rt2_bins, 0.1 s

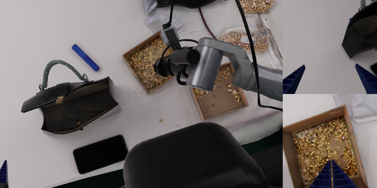R 375 -135 35, 38 22 -90, 7 -98 -21, 5. L 240 408 198, 74 -33 -59, -40 -92 2, 103. Camera 140 18 1096, 15 -5 -99, -32 -95 0

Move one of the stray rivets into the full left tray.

0 129 128 128 128 127 128 206 128 128 128 128 128 128 0
